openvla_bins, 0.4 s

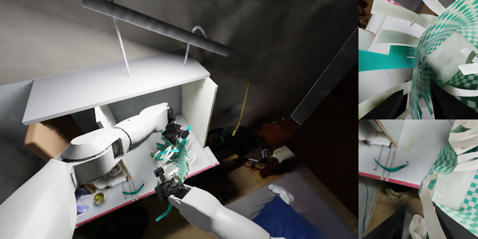R -93 345 818, -43 25 87, 79 -35 50, 39. L -22 126 923, 23 77 59, -56 60 -57, 35. Base. Camera 958, 0 -67 -74

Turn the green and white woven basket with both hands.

129 128 129 128 129 128 133 132 133 127 125 130 129 162 128 128 128
